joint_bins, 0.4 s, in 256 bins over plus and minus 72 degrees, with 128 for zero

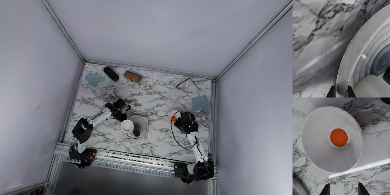R joints 19 88 66 -51 -6 48, 307 -276 112, 24 20 -95, -43 -85 -29, 35. L joints -32 117 80 -49 30 -11, 284 124 29, -21 -45 -87, -32 -81 49, 16. Camera 64 -65 1439, 29 4 -96, 15 -99 1

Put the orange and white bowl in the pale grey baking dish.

122 132 131 125 127 130 92 128 128 128 128 128 128 42
